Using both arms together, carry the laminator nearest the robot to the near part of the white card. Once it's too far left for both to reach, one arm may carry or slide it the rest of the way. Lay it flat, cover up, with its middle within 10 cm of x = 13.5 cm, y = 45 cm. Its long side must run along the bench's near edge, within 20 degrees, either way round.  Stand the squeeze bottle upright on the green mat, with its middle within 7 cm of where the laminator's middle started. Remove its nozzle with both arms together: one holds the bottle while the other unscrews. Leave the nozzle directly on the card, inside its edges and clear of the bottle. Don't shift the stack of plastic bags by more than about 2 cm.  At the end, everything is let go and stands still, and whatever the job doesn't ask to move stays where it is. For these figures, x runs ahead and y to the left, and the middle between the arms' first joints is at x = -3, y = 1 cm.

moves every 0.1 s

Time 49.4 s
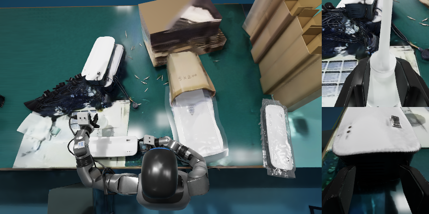C565 R463739301407536495497506600050e542714278 L408700338502544590600499499027e421692259

R479488498498499503500
R479488498498499503500
R479488498498499503500
R478488498498499503500
R478487498498498503500
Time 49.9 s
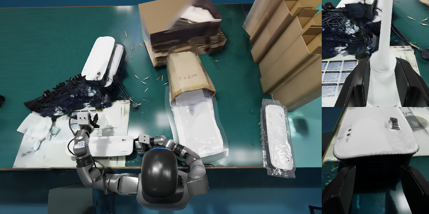C565 R457738302407537494497510600050e537713280 L408700338502544590600499499027e421692259

R478487498499498503500
R479487497499499503500
R479487497498500503500
R479487496498499503500
R479487496499499503500
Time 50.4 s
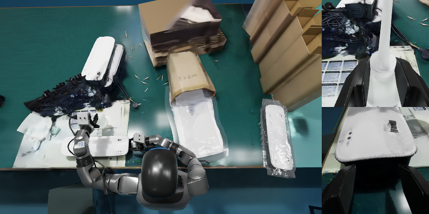C565 R451736302408538494498512599050e531712282 L408700338502544590600499499027e421692259

R479486496499499504500
R478486496499499504500
R478486496499499504500
R478485497499500504500
R482486497500499504500
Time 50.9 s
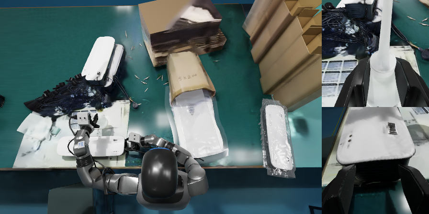C565 R445735302408538494499514599050e526711283 L408700338502544590600499499026e421692259

R484487496500499504500
R492497497500499504500
R497506497500499504500
R498506496501498503500
R504506496
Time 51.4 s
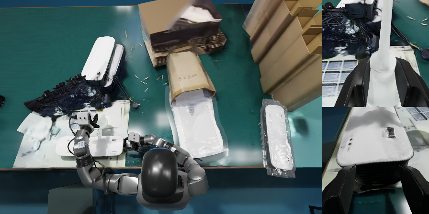C565 R444735302406534494498513599049e525711282 L408700338502544590600499499026e421692259

R509506496
R511504496
R508501495
R506501495
R506501495
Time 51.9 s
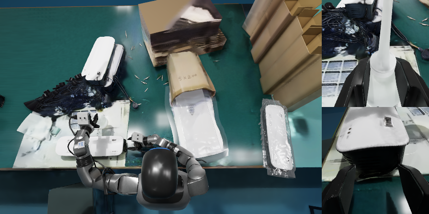C565 R449736303406535494499512599049e529712282 L408700338502544590600499499026e421692259

R507502496
R506502496
R504501496
R501500495
R499500495e498503495
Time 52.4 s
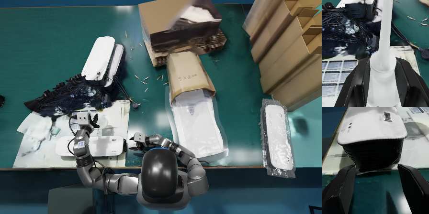C565 R451737302406535494498512599049e531712282 L408700338502544590600499499026e421692259

R498500496
hold
R498499498
R498499498
R499499498
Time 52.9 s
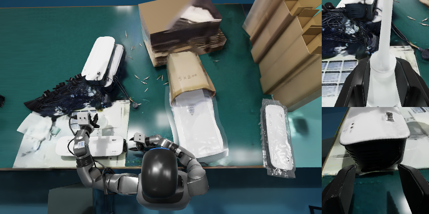C565 R451737302406535493498513599049e531713281 L408700338502544590600499499026e421692259

hold
hold
hold
hold
R514500503501503501533 L512500500500507500490
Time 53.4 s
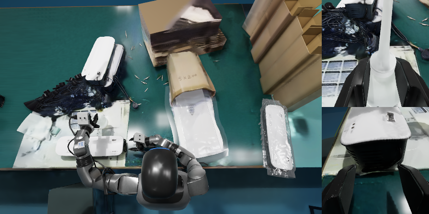C565 R451737302406535493497513599056e532713280 L408700338502544590600499498026e421692259

R529499507502505501533 L523500500500513500490
R531498507502504501518 L526500500500515500490
R531495507503504502500 L528500499500516500490
R533495507503504503500 L530501499500517500490
R531495507503504503500 L527501499500515500490
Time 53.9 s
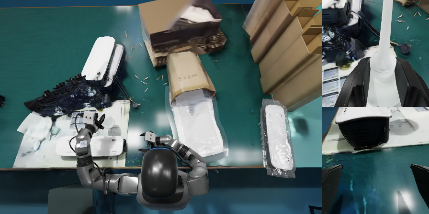C565 R466738306406535501505509600081e544714277 L420699338523544587597498475026e420691258

R530493507503504504500 L527501499500516500490
R534494508503505504500 L529501499500517500490
R532495508502505503500 L526500500501516500490
R532493508503504504500 L526501500501515501490
R535494509503505504500 L528501499500516501490
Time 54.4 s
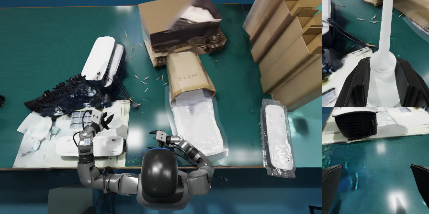C565 R480736309405531509511505599081e553713272 L432699338544543579588498452026e420689260

R533496509503505503500 L524502499500514501490
R532496511503505504500 L526503498500516500490
R535497514502506504500 L527504498500517500490
R534499514501506504500 L523504498499515500490
R534500516501507505500 L523506497499514501490
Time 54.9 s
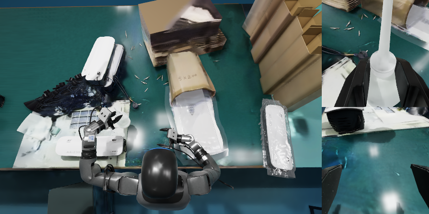C565 R493736313405527516517502599081e559712268 L444698338561542567575498433026e421688263

R537502518501508505500 L525508496499516500490
R535503518501508504500 L523506497500514500490
R523502512501505503500 L526508495499517500490
R511501505500503502500 L530510494499520500490
R506500502 L534512492499523500490
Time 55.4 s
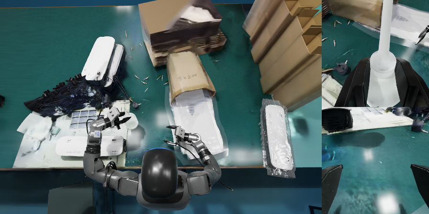C565 R502737318405522522523501597081e560711267 L456700336576542549555499416026e423689269

R504499502 L533515491499523500490
R504500502 L533516489499523501490
R504500501 L533516489499523500490
R503500501 L533516488499523500490
R502500501 L533517488499523500490
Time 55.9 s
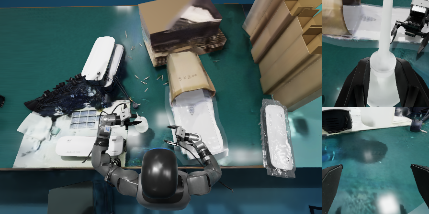C565 R503737318405521523524502597081e560711267 L473706331590541516518498402026e428694278

L533517487499524501490
L532516487500523501490
L520511492500515501490
L517511493500512501490
L517511493500511500490e509499509
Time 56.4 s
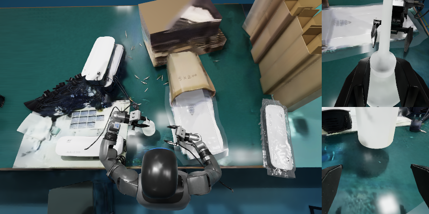C565 R503736318405521523524502597081e561711267 L483712327590542492492499400026e434696284

L519511492499512499490e509498510
L515508493499509498490
L513507495499506498490
L511506495499505498490
L510505496499504498490
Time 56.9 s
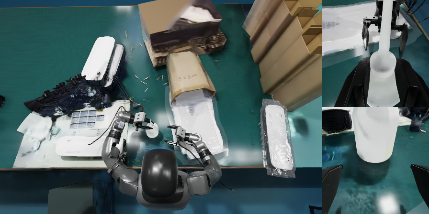C565 R503736318405521523524502597081e561711267 L488716325589542483482498402026e437696286

L509506497500503499490
L508507497500503499490
L508508496499503500490e502498503
L507507496499503499490e501496503
L507502497499502498490
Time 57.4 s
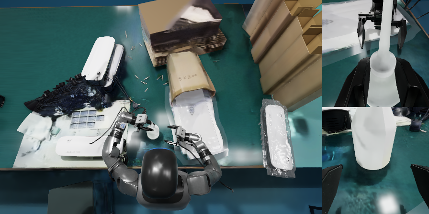C565 R503736318405521523524502597081e561711267 L489719324588543480479498402026e437696287

L507498498
L505497500
L505496500
L506496499
L504497500
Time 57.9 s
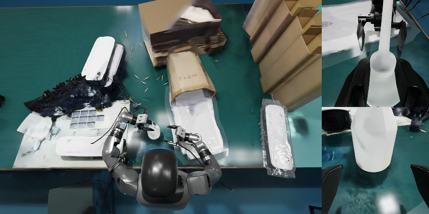C565 R503736318405521523524502597081e561711267 L490719324588542479478498402026e437696287

L503498500
L502499500
hold
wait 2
R489501502
R477501505
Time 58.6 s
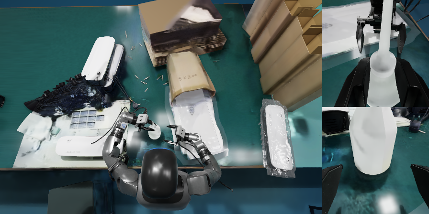C565 R503736319405520524525502597081e560711267 L490719323589541479478498403026e438696287

R470503505
R470507503
R473509503
R474510504
R475511504
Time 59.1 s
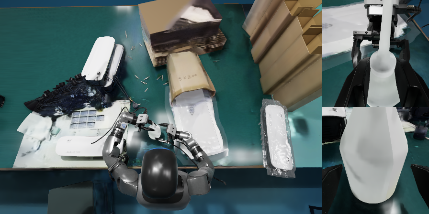C565 R489737322405519524525503597081e553714272 L490719324589541479478498403026e438696287

R475511503 Le498493501
R483508501 Le498493501
R491505499
R496503498
R496501497501498499481
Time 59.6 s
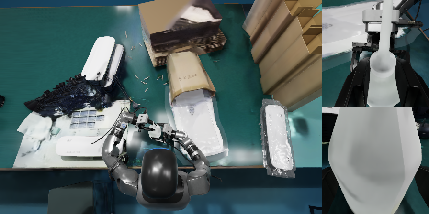C565 R485739323405521524525503597078e549715274 L491719324589541479478499402026e437695287

R496500497501498499481
R496500499501499499489
R497500499501499499489
R498501499500499499489
R498500499 L500500500499492500490
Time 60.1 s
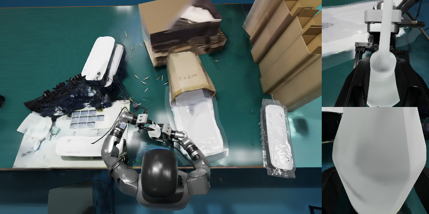C565 R484739323405521523524503597074e549714274 L490719324589542480479498402026e436694286

L501498501500484500490
L502498502500478500490
R501499502 L503498503500476500490
L503498502500476500490
L502498502500476500490
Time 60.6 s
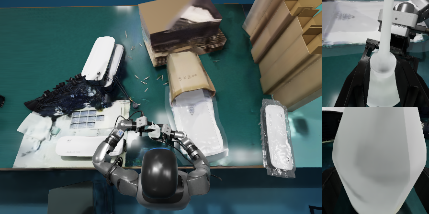C565 R484740322405522523524503597074e548714274 L490719325590543510512498401026e428693278

L502498502500477500490
L501498501500477499490
L501498501501477500490
L501497501501477500490
L501497501501477500490
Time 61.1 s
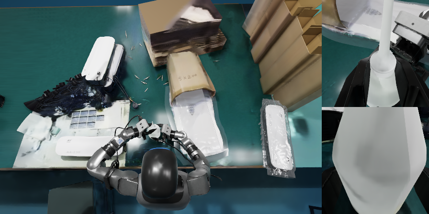C565 R484740323405522523524502597074e548714274 L489719326580543542548498412026e424692272

L500497500501477500490
L500497500501477500490
L500497500501478500490e503515496
L500497500501478499490e506519499
L499496500501478499490
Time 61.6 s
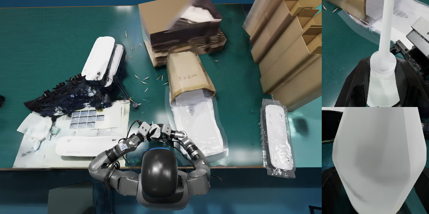C565 R484739323405522523524502597074e549714274 L488719326559544568576499435026e426697270

L499497499501477500490
L499498499501477500490
L499499498500477501490
R499499498 L499502496499478502490
R499499498 L499497496499487502490
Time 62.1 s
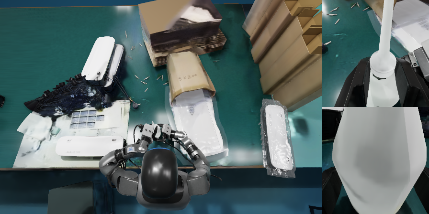C565 R484740323405523523525503597074e549714274 L488716327532542585594499465026e433705275

R499498498 L499494496499495502490
R499498499 L498492497
L499495498
L499494499
L498493501
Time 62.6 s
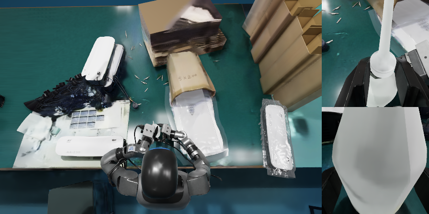C565 R484739323405522523524502597074e549714274 L488713326531544584594499466026e434704277

L498492501
L497492500
L497494500
L497496501
L497499501
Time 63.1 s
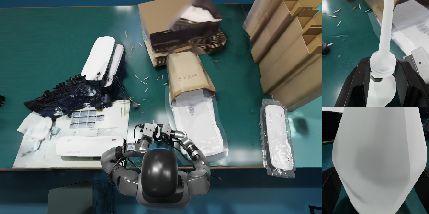C565 R484739323405522523524502597074e549714274 L489711326531544584594499465026e434703279

L497500501
L497500501
L497500501
L498500501
L498500501
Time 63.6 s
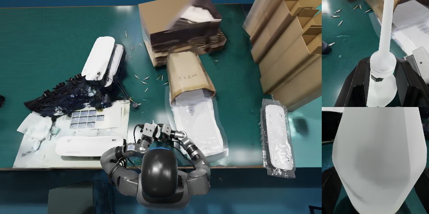C565 R484739323405522523524502597074e549714274 L488710326531544584594500466026e434703279

hold
hold
hold
hold
R500502500 L488500509501499499490
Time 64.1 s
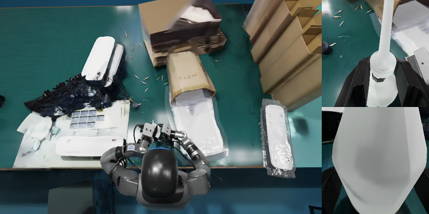C565 R484739323405522523524502597074e549714274 L488710326530544585594500467026e434703279

R500504500 L476500519502498499490
R500506500 L469499525503497499490
R499505500 L469498526503495498490
R499505500 L467499525502493498490
R499506500 L467500524502492498490
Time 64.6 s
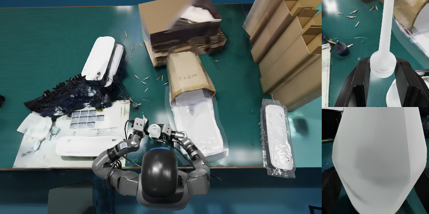C565 R484741323405521524525502597074e548715274 L474713335524543587596500473026e427699272

R499506500 L465503522501490499490
R500505500 L463505520500488499490
R500505499 L462506518499486499490
R500505499499500499514 L461506518499486499490
R500505499499500499509 L460507518499485499490
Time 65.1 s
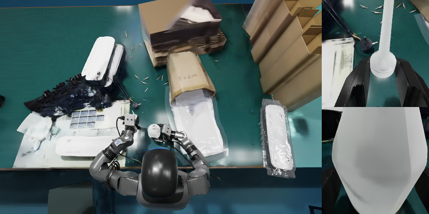C565 R484741323405520524525503597078e547715274 L458717342509545589600499490026e425698269

R500504500500500499506 L461507518499485500490e502506499
L461507517499485500490e503507501
L460508517499486500490
L459508516499486501490
R507498498 L460508517499486500490
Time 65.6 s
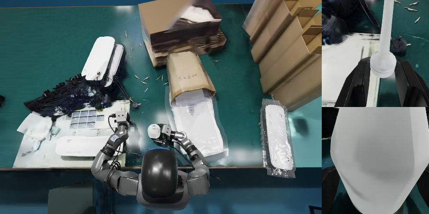C565 R484742323405521523525502597081e548715274 L442722348490548587599500512026e427700270

R514496496 L461507518499486500490
R519495495 L462508517499486500490
R521493496 L465516515498487500490
R521492496 L468522514498489499490
R519493497 L473521511498491500490
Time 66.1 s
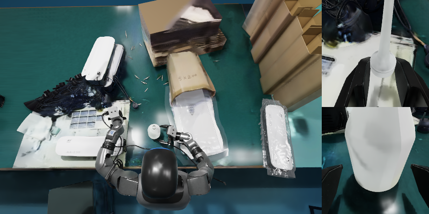C565 R492741320405522523524501597081e554714271 L427730354475552582595500530026e430701274

R522489496 L477525510498493500490
R526485495 L482529510498495500490
R523485496 L486526508498496500490
R523480495 L487523506498497500490
R528476494 L489522506
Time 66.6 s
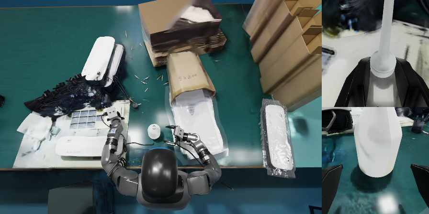C565 R503735318405522523524501597081e561711267 L422743357470556577593500536026e435704279

R527477495 L491519506499498500490
R514484499 L492514505
R505492501 L494511505
R503497502 L496505504
R504498502 L498501502
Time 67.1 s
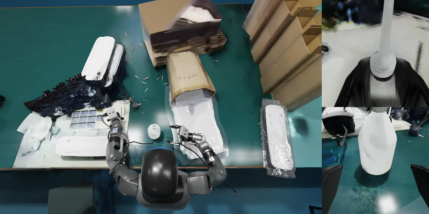C565 R507731317405521522523501597081e565708265 L419749359469556577593499538026e440705283

R504499502 L500500500500501501534
R504499502 L500500500500501501534
R503500501 L500500500500501501527
R502500501 L500501500499501501507
hold
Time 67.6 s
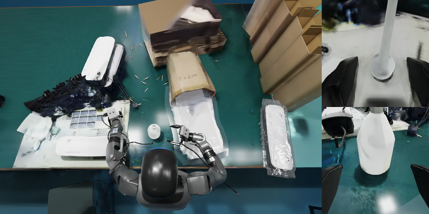C565 R507730317405520523524502597081e565708265 L419749359469555577593500537059e439705282

hold
hold
L503495493
L505489487
L511484484
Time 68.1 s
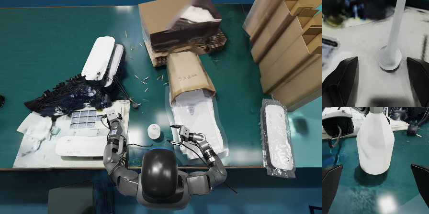C565 R508730317405521523524502597081e565708265 L419748354468557575593504537059e436705278

L514480487502500497500
L514472486504500497500
L513466483504500497500
L511459486502500497523
L509457491501500496523e490491491
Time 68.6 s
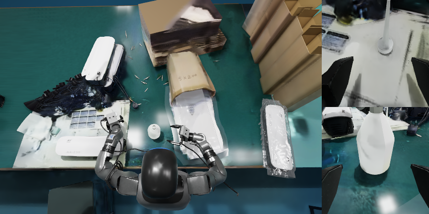C565 R508730317405521523524502597081e565708265 L423737346468558575593504537075e429703270

L506463494500500496512e493492495
L502468495500500496500
L500473496500500497500
L500476498501499497500
L501479500502499497500
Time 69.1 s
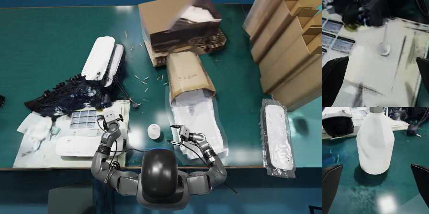C565 R508730317405521523524502597081e565708265 L423727344470561573593503536081e426699269

L500481501502499497500
L500483501
L500484501
L500485500502500498500
L500484501
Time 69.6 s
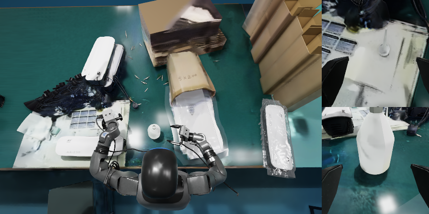C565 R508730317405521523524502597081e565708265 L423723343470562573593503536081e425697269

L500485501e502502503
L500489502502499498500e503504503
L498490502502499499500
L496492502
L497493502503498499500
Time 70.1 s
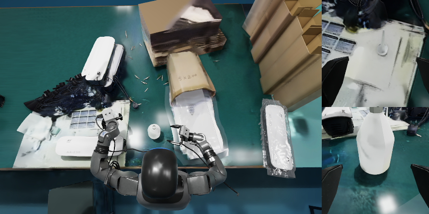C565 R508730317405521523524502597081e565708265 L424722343472563572594502535081e426698270

L497493503503498499500
L497493503503498499500
L498495502
L499496501
L500498501
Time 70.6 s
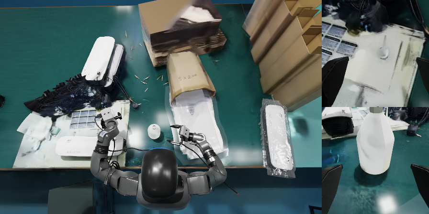C565 R508730317405521523524502597081e565708265 L423720343471562573593501537081e426698270

hold
hold
hold
hold
hold
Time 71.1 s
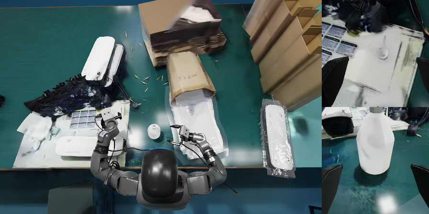C565 R508730317405521523524502597081e565708265 L424720343471562573593500537081e426698270

hold
hold
hold
hold
hold
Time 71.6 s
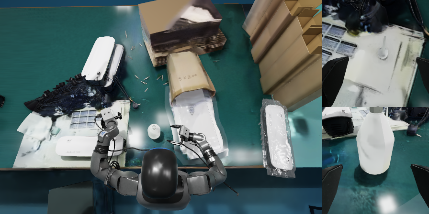C565 R508730317405521523524502597081e565708265 L424720343471561573593500537081e426698270

hold
hold
hold
hold
hold
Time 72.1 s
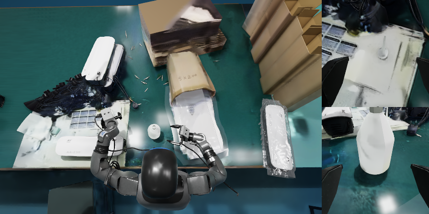C565 R508730317405521523524502597081e565708265 L424720343471561573593500537081e426698270

done
